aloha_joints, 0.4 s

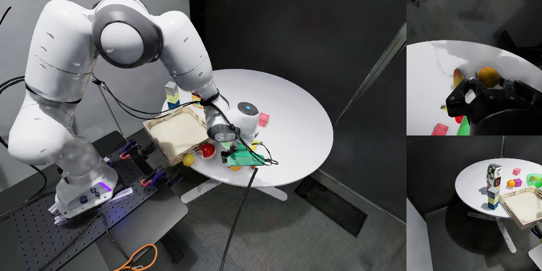R joints -25 38 -6 -120 11 158 -86, 484 -299 21, 1 0 -100, -74 68 0, 57. Camera 55 -542 758, 46 48 -75, 73 -69 0
[-0.436, 0.671, -0.104, -2.093, 0.186, 2.758, -1.505, 0.64]

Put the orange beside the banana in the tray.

[-0.384, 0.456, -0.143, -2.213, 0.129, 2.619, -1.488, 0.19]
